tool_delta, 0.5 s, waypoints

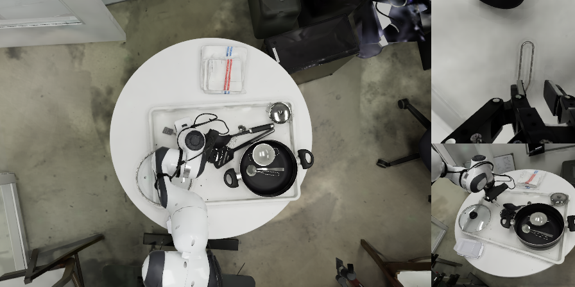R -135 1473 79, -19 98 7, -42 -1 -91, 27. Camera 1526, 0 100 4, 100 0 0

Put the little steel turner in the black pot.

R508496539500500499499
